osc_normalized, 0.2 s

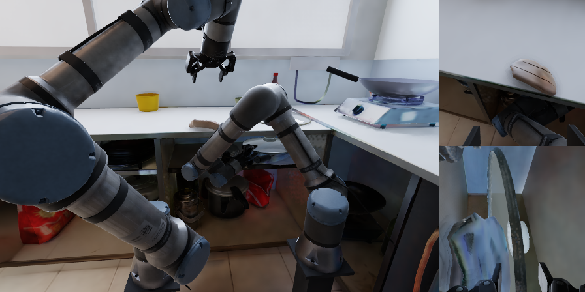R 542 -181 494, 64 -74 21, -13 16 98, 42. L 203 90 882, 62 16 -76, 25 -97 0, 88. Camera -554 122 935, 93 -9 -35, -10 -100 0

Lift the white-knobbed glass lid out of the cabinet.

[0.005, -0.008, -0.001, 0.000, 0.000, 0.000, 0.04, 0.000, 0.000, 0.000, 0.000, 0.000, 0.000, -1.00]
